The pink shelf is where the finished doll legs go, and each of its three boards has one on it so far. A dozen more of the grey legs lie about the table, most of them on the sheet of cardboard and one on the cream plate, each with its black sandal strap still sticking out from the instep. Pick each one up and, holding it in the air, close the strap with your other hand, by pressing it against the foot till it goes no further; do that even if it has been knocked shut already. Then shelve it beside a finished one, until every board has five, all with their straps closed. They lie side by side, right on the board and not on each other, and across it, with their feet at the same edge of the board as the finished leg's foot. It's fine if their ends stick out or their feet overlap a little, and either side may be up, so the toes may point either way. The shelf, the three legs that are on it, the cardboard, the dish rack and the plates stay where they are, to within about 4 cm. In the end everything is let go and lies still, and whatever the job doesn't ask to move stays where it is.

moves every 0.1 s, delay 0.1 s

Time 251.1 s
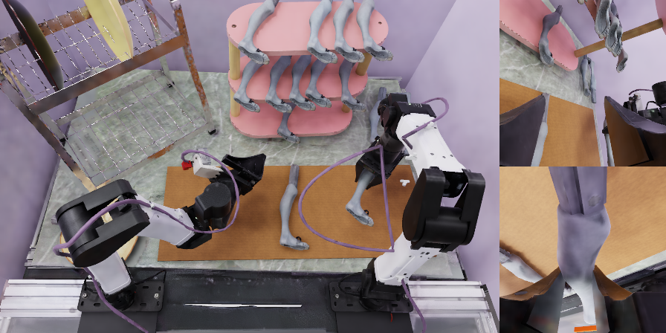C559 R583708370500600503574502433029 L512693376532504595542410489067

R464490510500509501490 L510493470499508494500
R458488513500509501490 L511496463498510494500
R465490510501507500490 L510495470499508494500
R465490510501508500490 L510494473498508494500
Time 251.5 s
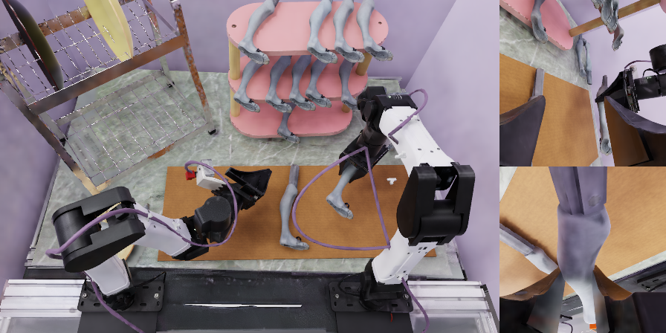C559 R572706374500600503570502429029 L516695366541505591540409487067

R464491509500509500490 L510493475498508494500
R460489511500509501490 L512495471498509494500
R465491509501507500490 L511495474498508495500
R470492506501507500490 L510495483498507495500
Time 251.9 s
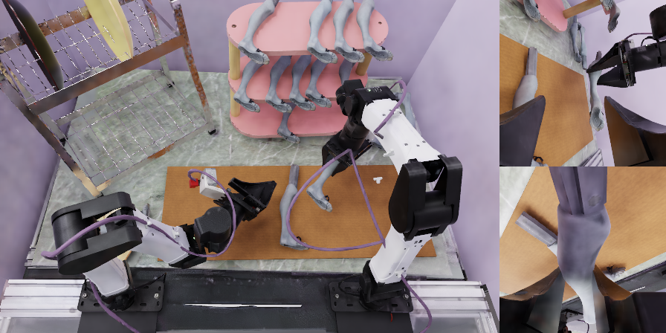C559 R561704377499600504565503424029 L519696359548506588537408486067

R476493504500507500490 L509494491499505495500
R478493505501506500490 L509495494499505496500
R480494504501505500490 L510495495499505496500
R481494502501503500490 L510497495499505497500
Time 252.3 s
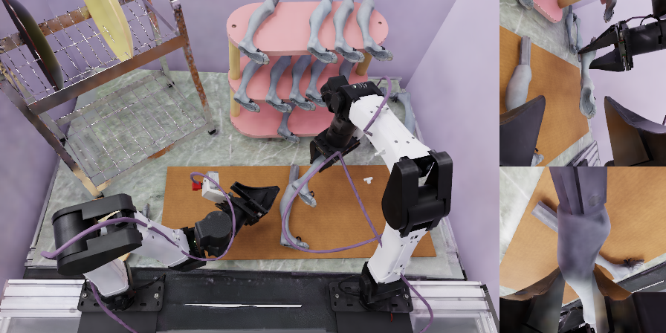C559 R554703379499600504561504421029 L521696357551505586534407485067

R484494502 L510497496499504497500
R487495503501502500490 L510496496499503497500
R488495503 L510495497499503497500
R488495502501502499490 L511493497499503496500
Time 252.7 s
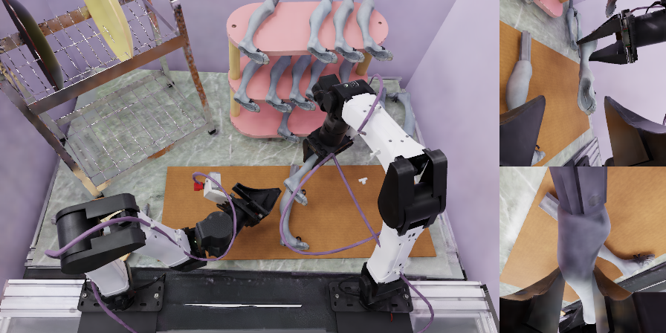C559 R549702380499600504559504419029 L521697356553506585535407485067

R487495502 L512492497499504496500
R490495501 L511491497500504496500
R494496501 L511490497500503496500
R497497501 L509490498500502496500
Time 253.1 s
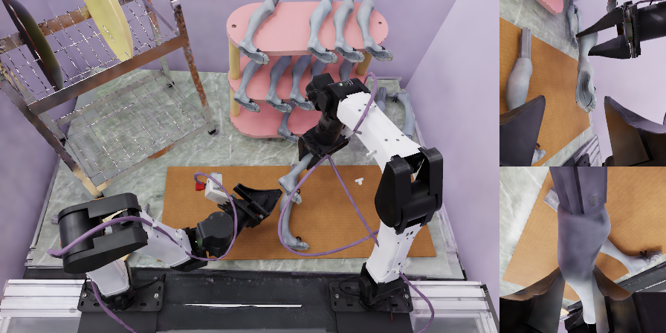C559 R546702380498600504557505418029 L522698356554507584535407485067

R498497501 L509490498500502496500
R498497501 L508490498500502496500
R498497501 L508490498500502496500
R499497501 L507491498500502497500
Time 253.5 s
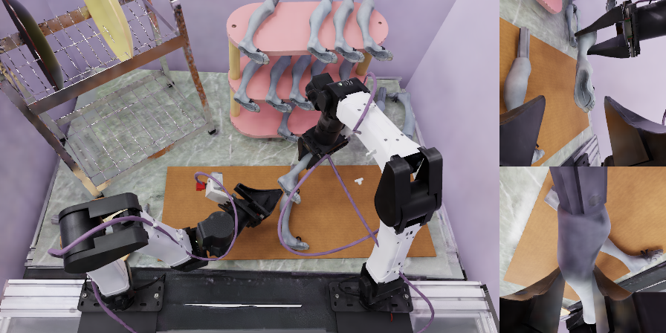C559 R546702380498600504557505418029 L523697356554506584534407485067

L505494498
L503498498
hold
hold
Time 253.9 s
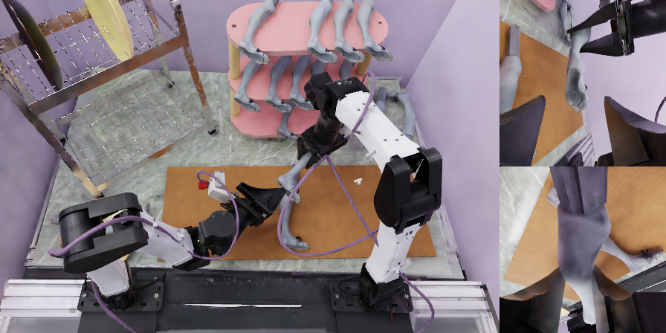C559 R546701380499600505557505418029 L525695355556505583531406485067

hold
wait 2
L504501505501501501500
L508501510502502502500
L510502515502502502500
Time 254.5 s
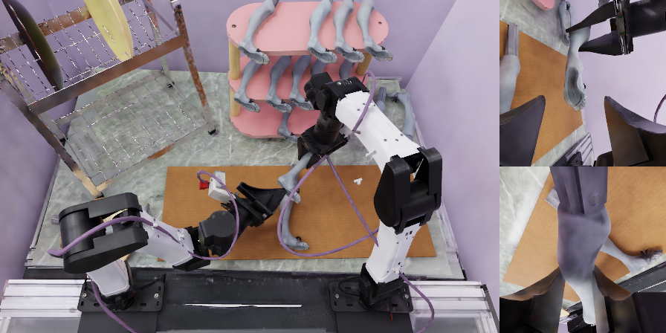C559 R546701381500600505557504418029 L526695355557505582530406484067

L509505517501501503500
L505505516501500503500
L504504513501500503500
L503505512501499503500
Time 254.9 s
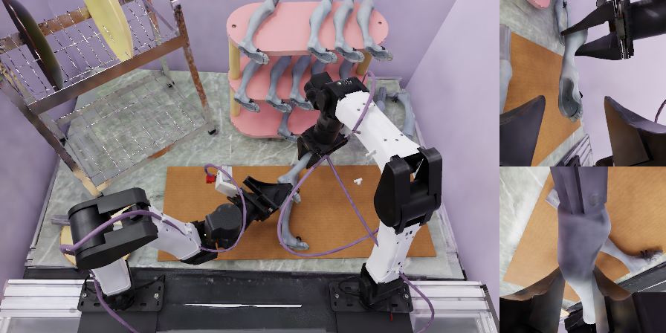C559 R546701381500600505557504418029 L529695359558504581529406484067

L502506512501499504500
L501507511501499504500
L500507511501499504500
L500508512501499504500
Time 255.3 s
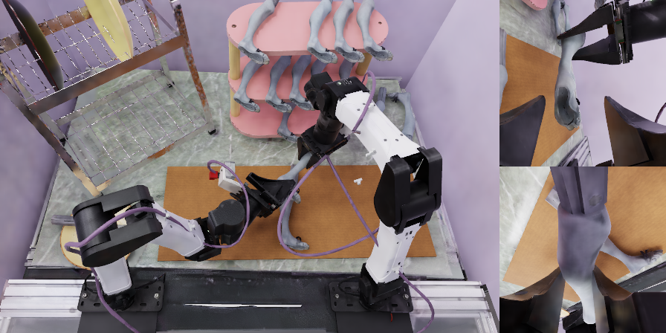C559 R546701381500600505557504418029 L531694361558504581529406483067

L500508510501499504500
L498507508501498504500
L497505506501498504500
L497505506501498504500
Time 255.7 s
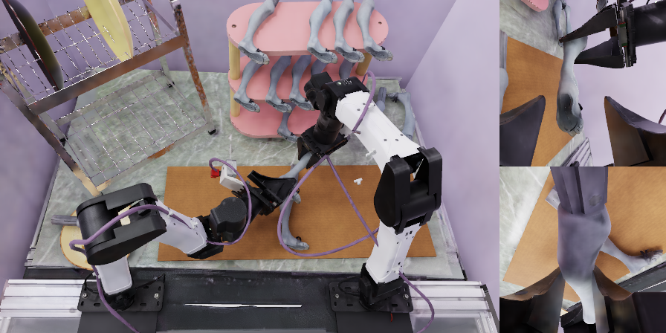C559 R546701381500600505557504418029 L531695362558504581529406484067

L497505506501498504500
L497505505501498503460
L497505505501498503460
L497505505501499503460
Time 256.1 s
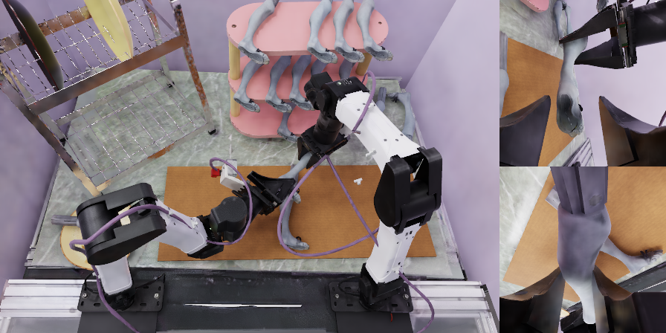C559 R546701381500600505557504418028 L531695363558504581531406483042

L498501503501499501471
L498499502501499500475
L499499501500499500478
L499500501500500500478
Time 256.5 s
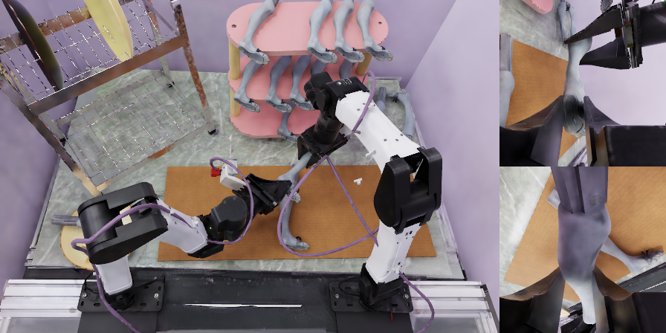C559 R546701381500600506557505418028 L531696363558505582532407483022

L499500501500500500478
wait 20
R500500499499501500540
R500500499499501500540
R496501496500502501540
R491502497502503501507 L501498498
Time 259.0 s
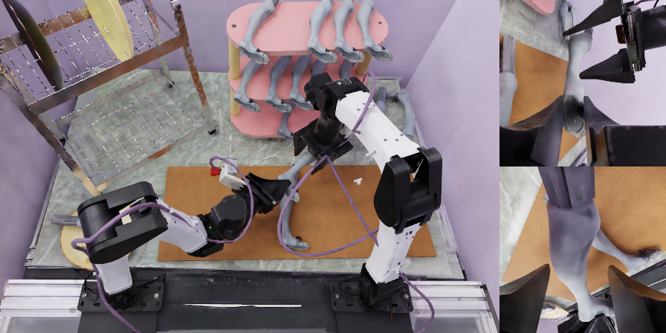C559 R546701380500600504557503418066 L531697364557506582533407483022

R485504492503504502500 L502497497
R483506487502504502500 L501497497
R486504488503504502500 L501497497
R487500493505504502500 L501497498
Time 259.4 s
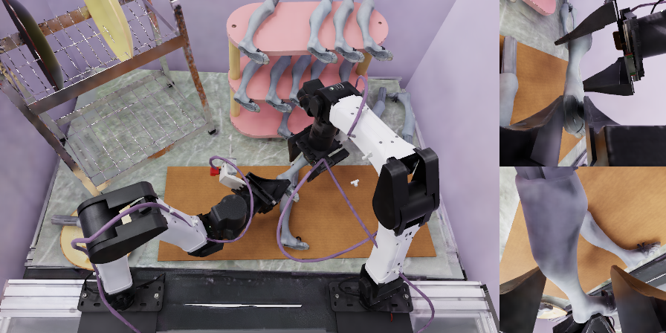C559 R543703375501600500556499417070 L530697364557506582534407483022

R490498496506503502500 L500497499
R491499496505503502500 L500497499
R492500497505502502500 L500497499
R494500499505502502500 L500497499
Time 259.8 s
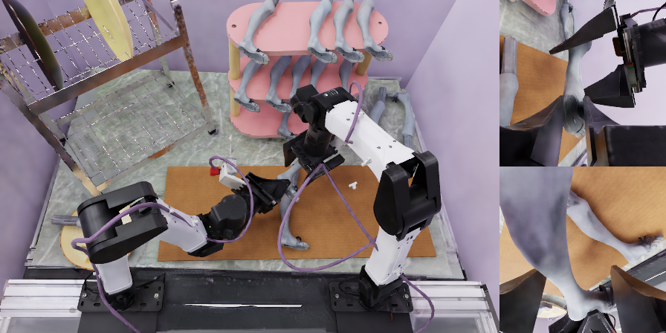C559 R540704372501600500555500417070 L530697364557506582534407484022

R494500498505501502500 L500497499
R494499497504501502500 L500498499
R494499497504501502500 L500498499
R495499500504501502500 L500498499
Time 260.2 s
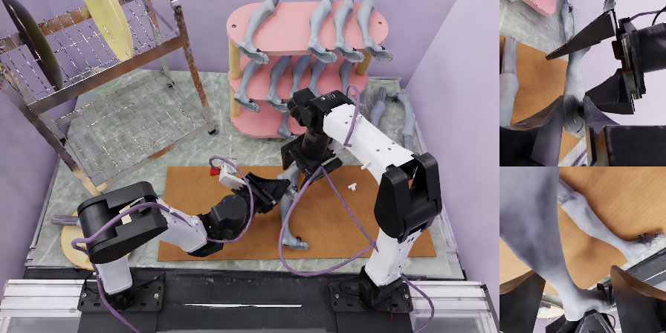C559 R539704370501600500555500417070 L530697364557506582534407484022

R497499501504501502500 L501497499
R498499503505501502500 L501497499
R498499503505501502500 L501497499
R498498503505501502500 L501497500
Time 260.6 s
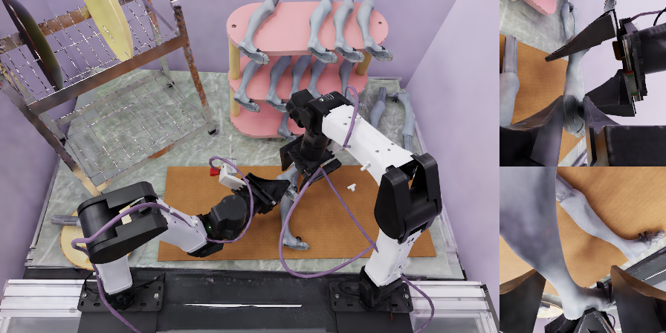C559 R538704369501600500555499417070 L530697364557506582534407484022

R498498503505501502500 L500497500
R498498503504501501500 L500498500
R499499503
R500501503
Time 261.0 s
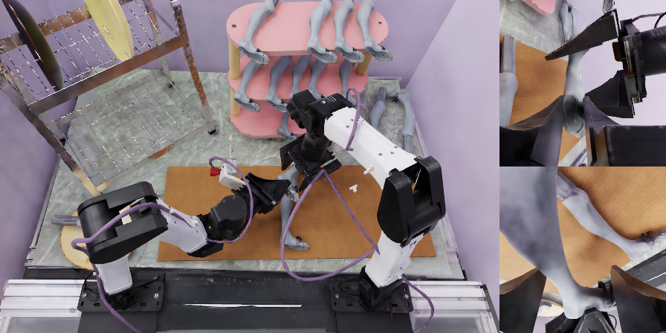C559 R538704370499600503555503416070 L530697364557506582533407483022

R501502502
R502501501
R502501500
R502501500
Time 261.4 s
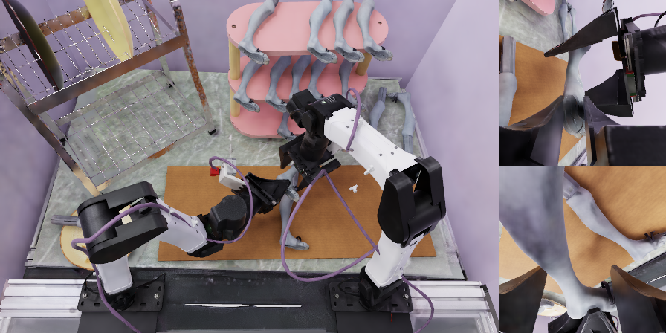C559 R537704370499600504554504416070 L530697364557505582533407483022

R502501500
R502501500
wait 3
R497500500
R494500500
R491500500
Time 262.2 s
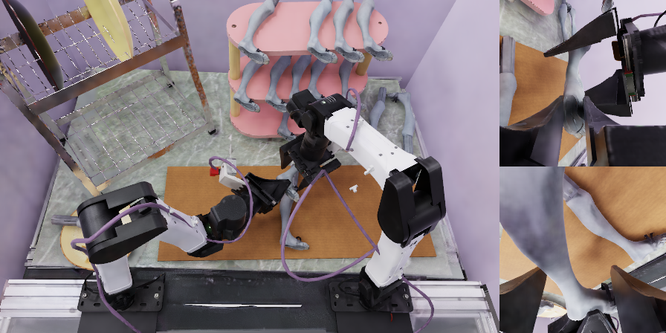C559 R537704370500600505554504416070 L530696364557505582533407483022

R490500501
R490500501
R487499500
R486498500
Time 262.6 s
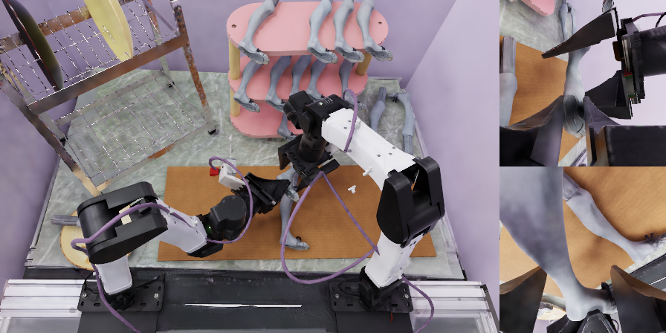C559 R537704370501600506555504416070 L530697364557505582533407483022

R487498500499500503500
R487497500498500504500 L501498500
R488498500498500504500 L502498500
R488497500498500504500 L502499500
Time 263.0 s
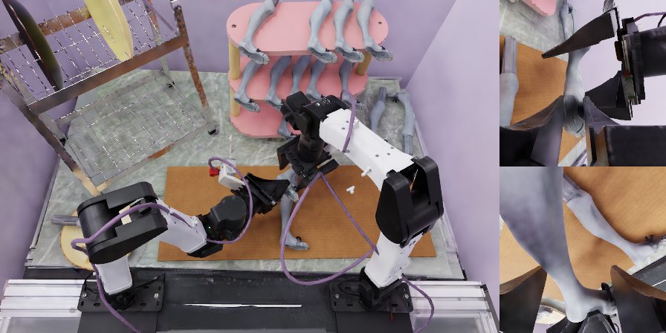C559 R537704370503600506555504416070 L530697364557506582533407483022

R488497500498500504500 L501498500
R489497500499500504500 L501498500
R490498499499500504500 L502498500
R491499499499500504500 L502498500
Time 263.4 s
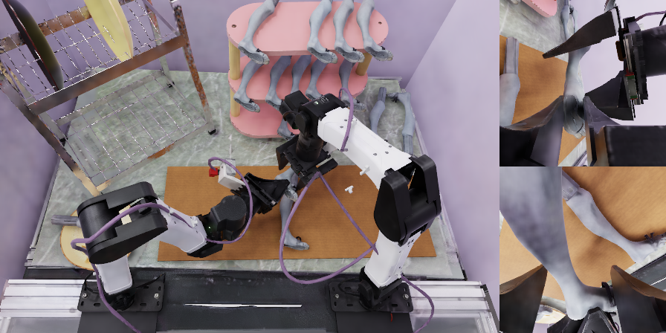C559 R536704370503600505555502416070 L530697364556506583534407484022

R494499500 L502497500
R497499502 L502497500
R497499502 L502497500
R497499502 L502497500
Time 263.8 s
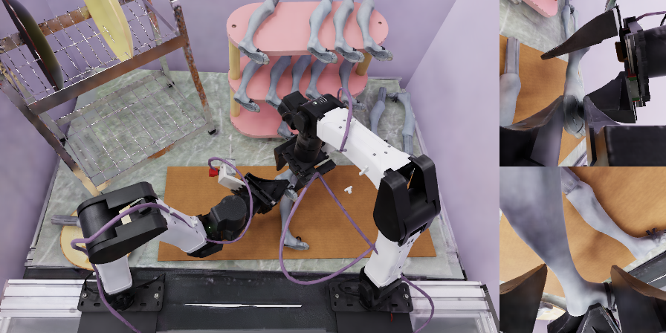C559 R535704369502600504555502416071 L530697364556506583534407484022

R497499502 L502497500
R497499502 L502497500
R498499502 L502497500
R498499501 L502497500
R498499501 L502497500
R498499501 L502497500
R500487503503500503500 L502497500
R502474505506500504500 L502497500
R509462506508500505500 L502497499
R517453505510499505500 L502500498
R523447504511499505500 L502506497
R534451498510498503500 L501511497499501503490
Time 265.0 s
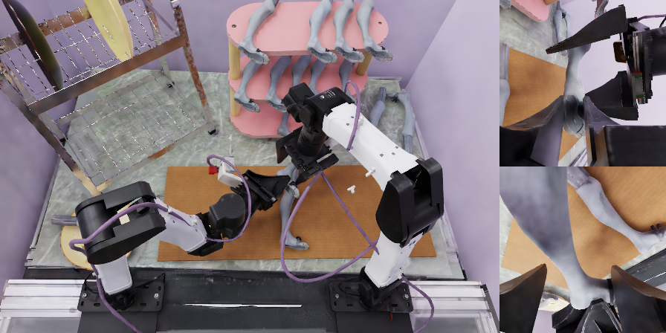C559 R535696372496600509554510416071 L530693365556502583530406482022

R547461492508497498500 L499513498498500504490
R558472488505496493500 L497513500498498504490
R552483488503497491500 L495513502498497504490
R553488486502496489500 L495509503499497504490
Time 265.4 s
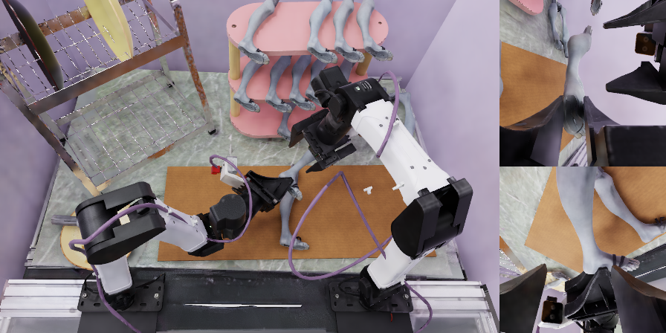C559 R542683373486597518552523418071 L532693363559502581529406481022

R555490484502495488500 L496505504500497503490
R562489482503495488500 L497501505500496502490
R555491482502496488500 L497500505500496502490
R555497482501495487500 L499486506502496500490
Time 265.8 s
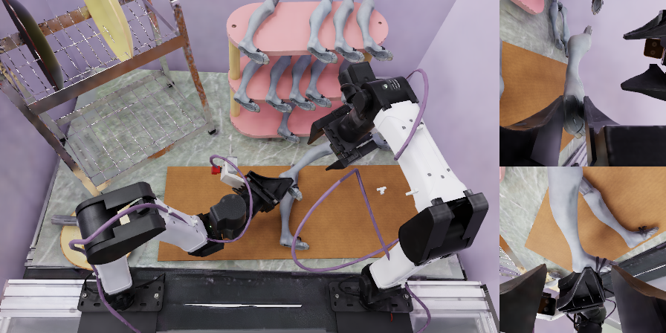C559 R553679372486597522553526419071 L532693363559502581529406481022

R556504482500493486500 L500473507504495499490
R559507484499494485500 L500465507505495498490
R556511487499494485500 L500455507507494497490
R548514489498493486500 L498454507507494497490
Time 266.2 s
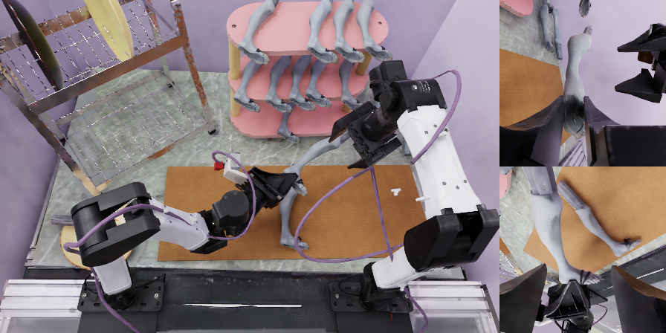C559 R564676372488596526555528422071 L534686364559498581526406479022

R543518492497493486500 L498456508507493498490
R537516493497494487500 L496469507505494500490
R535517499498495487494 L496469507504493501490
R536520503497495487494 L497468507504493501490
